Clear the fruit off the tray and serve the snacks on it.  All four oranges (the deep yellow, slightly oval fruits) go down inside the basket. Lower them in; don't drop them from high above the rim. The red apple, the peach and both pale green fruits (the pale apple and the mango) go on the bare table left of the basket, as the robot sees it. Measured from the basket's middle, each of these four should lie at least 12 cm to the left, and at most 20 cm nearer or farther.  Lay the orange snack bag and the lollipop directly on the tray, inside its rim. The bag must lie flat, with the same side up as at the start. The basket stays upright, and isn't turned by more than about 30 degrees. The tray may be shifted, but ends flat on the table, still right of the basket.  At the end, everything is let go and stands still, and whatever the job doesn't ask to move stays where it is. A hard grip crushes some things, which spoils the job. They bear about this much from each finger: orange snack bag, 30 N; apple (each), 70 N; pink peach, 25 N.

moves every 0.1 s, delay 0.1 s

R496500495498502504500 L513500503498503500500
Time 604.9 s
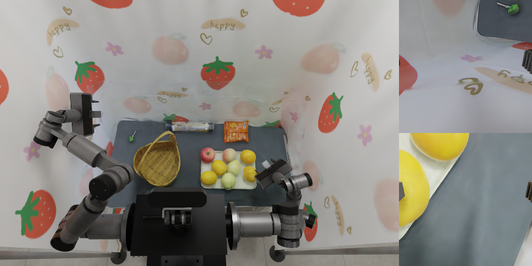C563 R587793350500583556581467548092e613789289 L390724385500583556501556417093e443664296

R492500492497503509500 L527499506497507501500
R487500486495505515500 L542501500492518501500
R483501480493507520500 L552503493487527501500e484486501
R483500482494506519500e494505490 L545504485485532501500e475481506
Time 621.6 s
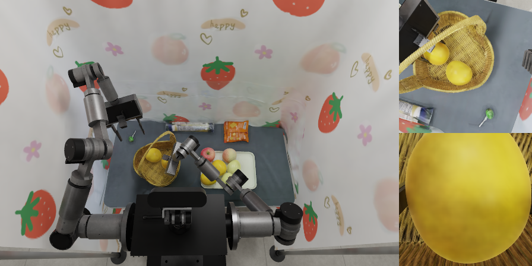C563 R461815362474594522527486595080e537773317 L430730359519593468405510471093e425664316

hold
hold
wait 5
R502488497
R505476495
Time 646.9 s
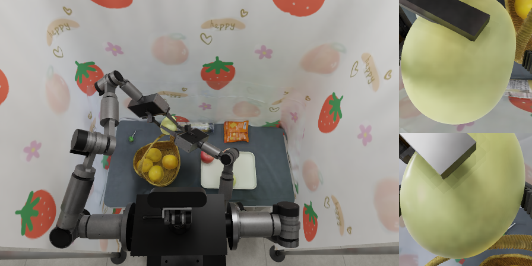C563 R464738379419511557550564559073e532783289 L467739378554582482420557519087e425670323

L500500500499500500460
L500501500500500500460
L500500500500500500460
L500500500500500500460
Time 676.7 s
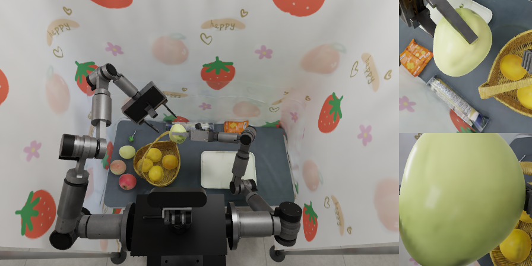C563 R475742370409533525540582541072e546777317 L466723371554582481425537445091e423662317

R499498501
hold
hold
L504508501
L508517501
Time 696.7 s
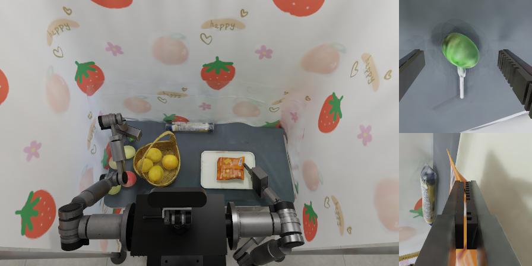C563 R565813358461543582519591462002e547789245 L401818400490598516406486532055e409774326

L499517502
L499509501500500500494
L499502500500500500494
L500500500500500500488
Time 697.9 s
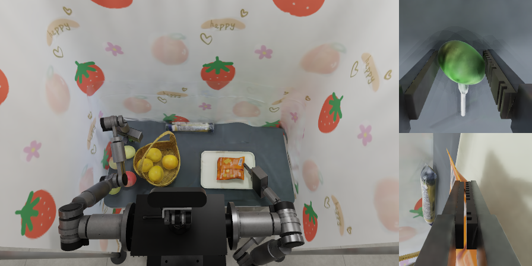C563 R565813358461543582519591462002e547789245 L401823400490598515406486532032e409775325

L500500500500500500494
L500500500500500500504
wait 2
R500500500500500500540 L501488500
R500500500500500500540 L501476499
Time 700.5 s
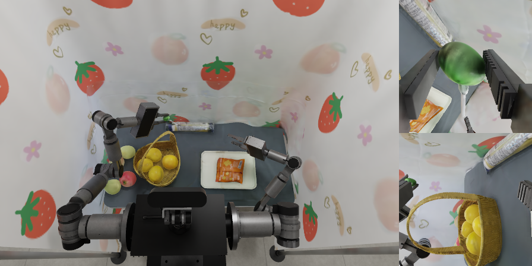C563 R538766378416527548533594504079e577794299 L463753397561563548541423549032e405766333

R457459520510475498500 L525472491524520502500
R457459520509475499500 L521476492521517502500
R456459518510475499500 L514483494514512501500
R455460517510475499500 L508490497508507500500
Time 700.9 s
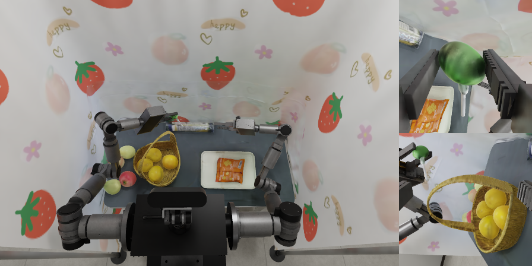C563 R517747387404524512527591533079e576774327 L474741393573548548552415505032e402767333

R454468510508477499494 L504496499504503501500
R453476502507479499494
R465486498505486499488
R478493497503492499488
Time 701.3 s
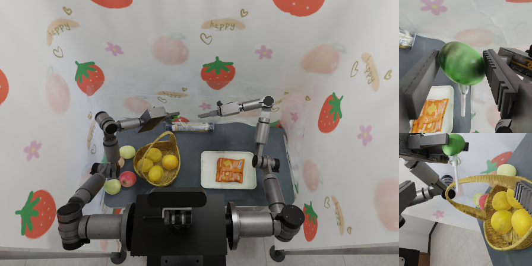C563 R500737390404524487516586548071e571756341 L475739393575547548553415499032e402767333

R490498499502496500488
R498499500500499500488
R500500500500500500488
R500500500500500500488
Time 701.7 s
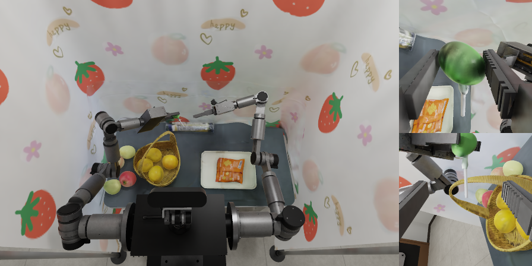C563 R496736389405525482513585551053e569752343 L475739393575547548553415500032e402767333

R500500500500500500488
R500500500500500500493
hold
hold
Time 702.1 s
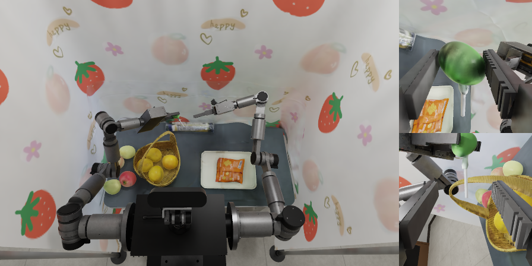C563 R496736389405525482513585551040e568752343 L475739393575547548553415499032e402767333

hold
R490504495500500500489
R480509490500500500489
R474511489
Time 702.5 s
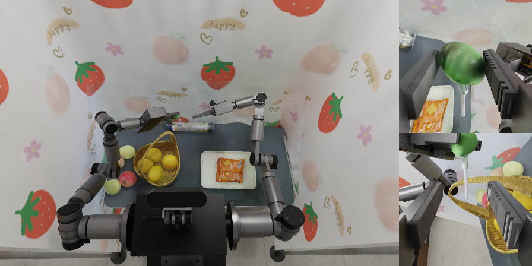C563 R493738387405525482513585551032e567753342 L475739393575547548553415500032e402767333

R473511490
R477509492
R480507494
R482505496
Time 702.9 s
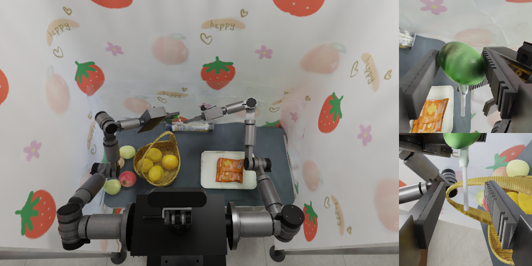C563 R483742384405525482513585551029e561758339 L475739393575547548553415500032e402767333

R483505497
R490503498500500500470
R498500499500500500470
R500500500500500500482
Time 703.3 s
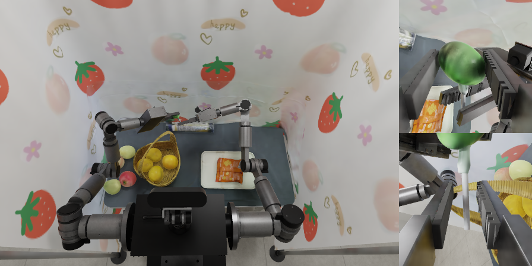C563 R477743383405525482513585551005e558759337 L475739393575547548553415500032e402767333

R500500500500500500495
hold
hold
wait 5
L500500500500500500521
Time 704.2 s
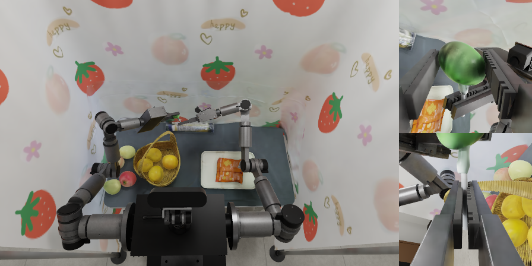C563 R477743383405525482513585551003e558759337 L475739393575547548553415500032e402767333

L500500500500500500521
L500500500500500500512
hold
hold
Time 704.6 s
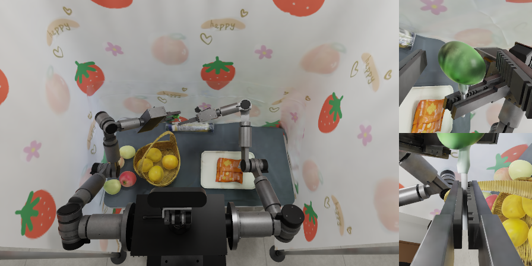C563 R477743383405525482513585551003e559759338 L475739393575547548553415500052e402767333

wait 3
R510505506
R520510511
R537503512500501499497
R550495510
R546513493499509492497
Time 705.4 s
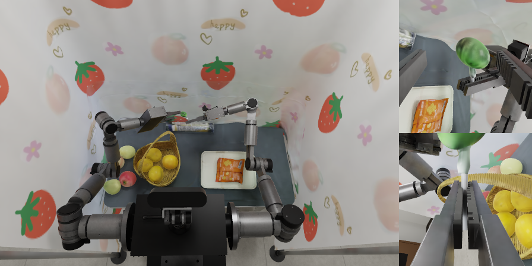C563 R489745387405526483514585551003e564760338 L475739393575547548553415500052e402767333

R538534476499517484497
R531545468499519482497
R527548467499520481497
R525549465499520481497
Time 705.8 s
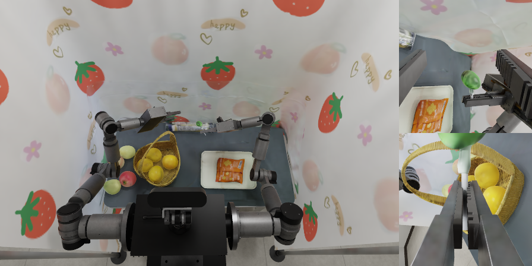C563 R505758377412547505545579542003e571774328 L475739393575547548553415500052e402767333

R525549465499520481497
R525549465499520481497
R526548465499520481497
R520549470498517480497
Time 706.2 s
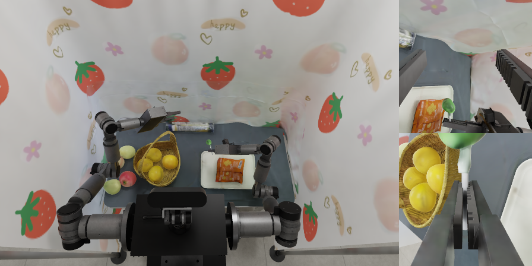C563 R516780362435570529576562522003e574787313 L475739393575547548553415500052e402767333

R513550475497513479497
R504549483496507479497
R496549489496503479497
R494543493496501482497e488503494
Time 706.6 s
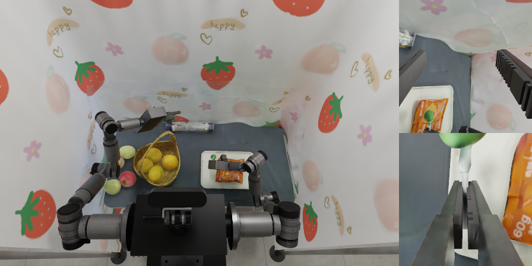C563 R521802352466588533594534505003e575793305 L475739393575547548553415500052e402767333

R494538495496500485497
R496529498498500492497
R498520499
R500517499
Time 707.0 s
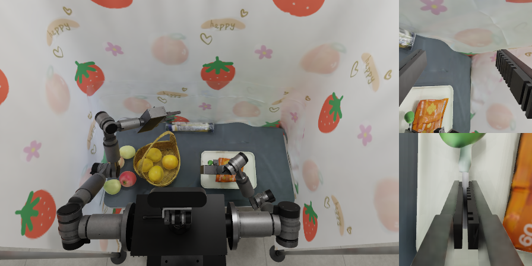C563 R518816350482594530598518504003e572794302 L475739393575547548553415500052e402767333

R500516500
R500509500
hold
hold
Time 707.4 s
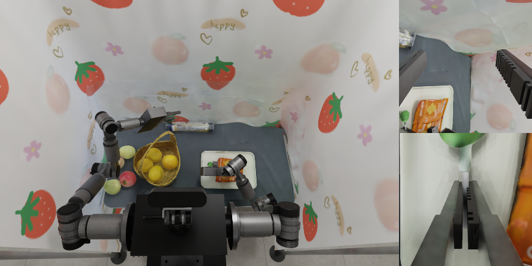C563 R518822350482594529598518504003e574796299 L475739393575547548553415500052e402767333

hold
R500500500500500499523
R500500500500500499523
R500500500500500500515
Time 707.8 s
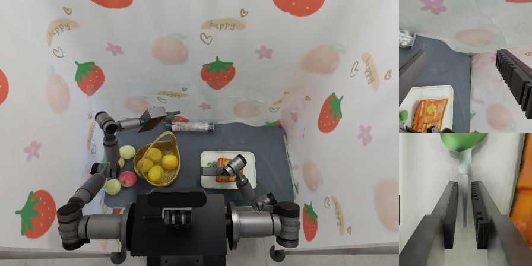C563 R518822350483594530598517504017e574796299 L475739393575547548553415500052e402767333

hold
hold
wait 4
R502491497
R504482495
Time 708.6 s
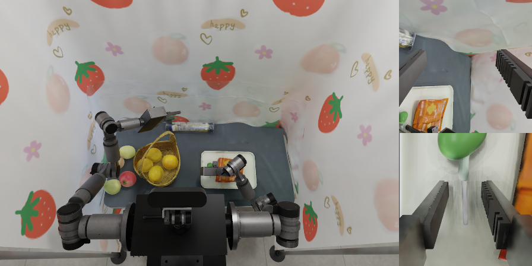C563 R519821350483594530598517504025e574795299 L475739393575547548553415500052e402767333

R508470496501500505500
R512461497503500510500
R517457501505500516524
R521454505505500520524
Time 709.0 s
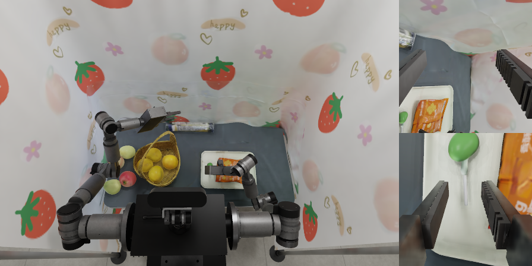C563 R522807348472590532596528505030e574794302 L475739393575547548553415500052e402767333

R520461504504500517514
R516466504504500515500
R511477503503501511500
R508486502502501507500
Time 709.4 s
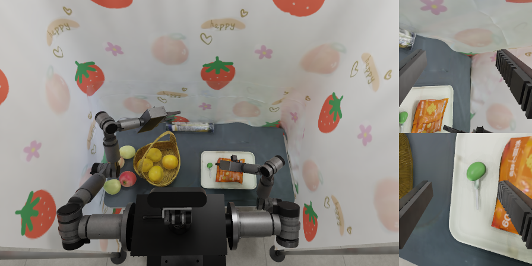C563 R530789350450578538585552507049e579794301 L475739393575547548553415500052e402767333

R503494500501500503500
hold
hold
hold
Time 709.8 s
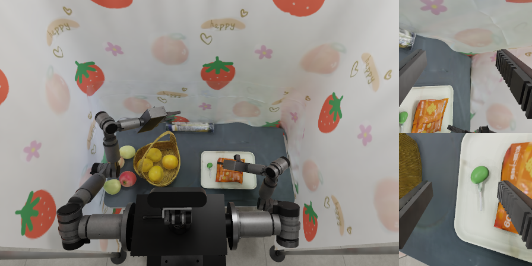C563 R531788350448576539584554507049e580794301 L475739393575547548553415500052e402767333

hold
hold
hold
hold
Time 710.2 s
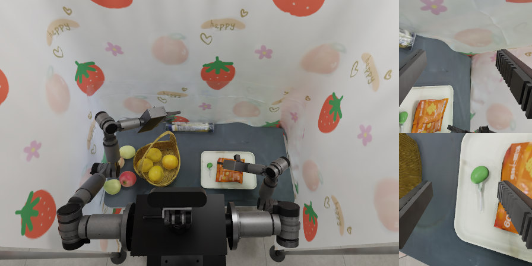C563 R531788350448576539584554507049e580794301 L475739393575547548553415500052e402767333

hold
hold
hold
hold
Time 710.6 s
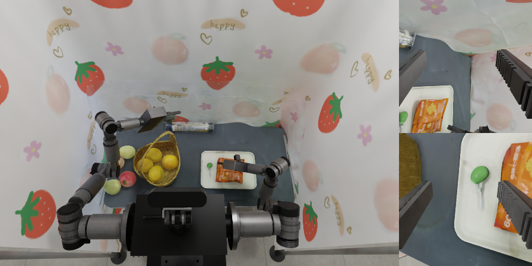C563 R531788350448576539584554507049e580794301 L475739393575547548553415500052e402767333

hold
hold
hold
hold
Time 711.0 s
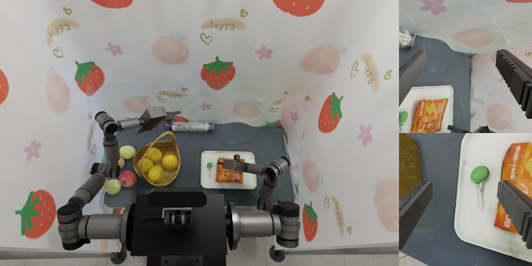C563 R531788350448576539584554507049e580794301 L475739393575547548553415500052e402767333

done
